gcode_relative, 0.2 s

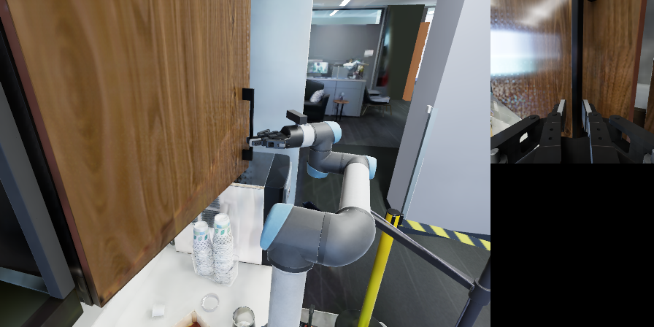R 303 -292 723, 81 59 1, 59 -81 0, 20. Camera 88 483 1016, 27 -87 -42, -95 -30 0

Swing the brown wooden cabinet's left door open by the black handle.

G91 G1 X-34.0 Y9.0 Z0.1 A0.0 B0.0 C-1.5 S20.1
